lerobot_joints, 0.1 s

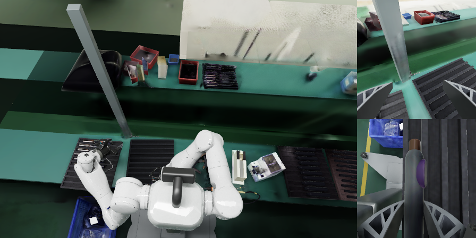R joints 1 -99 -49 -108 104 22 -21, 167 105 52, -2 27 -96, 100 8 0, 26. L joints 103 -74 -140 -112 15 37 -82, 363 412 235, 76 -31 -57, -37 -93 1, 90. Camera -154 2 1423, 52 2 -85, 7 -100 2
{"right_j1.pos": 1.2, "right_j2.pos": -99.4, "right_j3.pos": -49.1, "right_j4.pos": -107.8, "right_j5.pos": 103.6, "right_j6.pos": 22.2, "right_j7.pos": -21.3, "right_grip.pos": 29, "left_j1.pos": 102.8, "left_j2.pos": -73.8, "left_j3.pos": -140.5, "left_j4.pos": -112.3, "left_j5.pos": 14.9, "left_j6.pos": 36.6, "left_j7.pos": -81.7, "left_grip.pos": 100}

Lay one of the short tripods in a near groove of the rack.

{"right_j1.pos": -2.0, "right_j2.pos": -98.8, "right_j3.pos": -49.8, "right_j4.pos": -105.7, "right_j5.pos": 101.2, "right_j6.pos": 22.8, "right_j7.pos": -21.1, "right_grip.pos": 0, "left_j1.pos": 102.8, "left_j2.pos": -73.8, "left_j3.pos": -140.5, "left_j4.pos": -112.3, "left_j5.pos": 14.9, "left_j6.pos": 36.6, "left_j7.pos": -81.7, "left_grip.pos": 100}
